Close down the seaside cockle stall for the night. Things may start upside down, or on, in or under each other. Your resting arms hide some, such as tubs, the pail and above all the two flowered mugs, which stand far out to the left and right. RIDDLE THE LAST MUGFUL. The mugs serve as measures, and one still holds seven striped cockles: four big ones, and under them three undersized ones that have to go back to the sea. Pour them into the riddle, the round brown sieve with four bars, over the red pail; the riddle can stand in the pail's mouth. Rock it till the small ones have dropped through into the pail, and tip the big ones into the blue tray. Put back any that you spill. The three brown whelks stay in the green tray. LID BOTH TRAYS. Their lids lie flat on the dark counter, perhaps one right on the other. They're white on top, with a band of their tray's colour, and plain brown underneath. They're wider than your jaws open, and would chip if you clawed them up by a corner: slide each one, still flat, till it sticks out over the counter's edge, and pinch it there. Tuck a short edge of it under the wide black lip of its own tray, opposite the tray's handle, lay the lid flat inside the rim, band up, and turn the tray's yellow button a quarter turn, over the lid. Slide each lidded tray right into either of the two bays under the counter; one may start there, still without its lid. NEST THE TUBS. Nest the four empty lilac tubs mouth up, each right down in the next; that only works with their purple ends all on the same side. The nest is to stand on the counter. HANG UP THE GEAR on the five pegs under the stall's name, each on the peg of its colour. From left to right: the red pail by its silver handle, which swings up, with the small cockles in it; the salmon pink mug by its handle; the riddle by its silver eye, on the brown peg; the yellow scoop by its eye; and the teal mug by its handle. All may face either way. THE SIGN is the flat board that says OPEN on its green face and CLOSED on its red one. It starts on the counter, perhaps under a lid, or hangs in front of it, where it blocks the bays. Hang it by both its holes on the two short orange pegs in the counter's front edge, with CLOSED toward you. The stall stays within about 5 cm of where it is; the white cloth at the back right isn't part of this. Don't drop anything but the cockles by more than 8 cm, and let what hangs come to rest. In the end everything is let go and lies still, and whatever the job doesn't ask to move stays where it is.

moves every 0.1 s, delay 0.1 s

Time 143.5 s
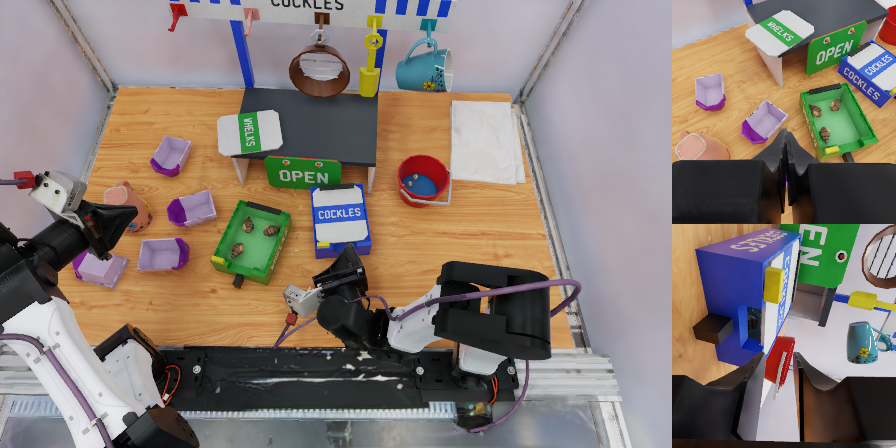C563 R514696334472530591485405527025 L424650332550521584586501448000

R499509487441487482500
R498502485437492487500
R499497482435496490500
R501497479434500492500
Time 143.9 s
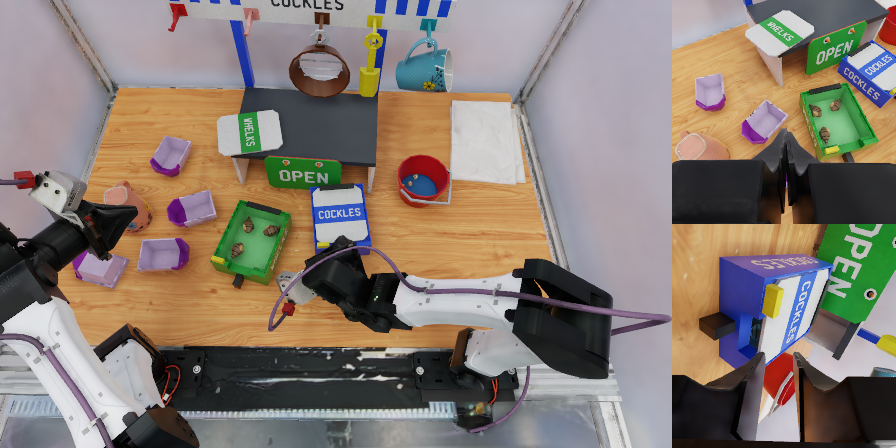C563 R509692336469564570472423558025 L424650332550521584586501448000

R503501474435503493500
R503509472438505494500
R502510472440507495500
R496508483449509499500
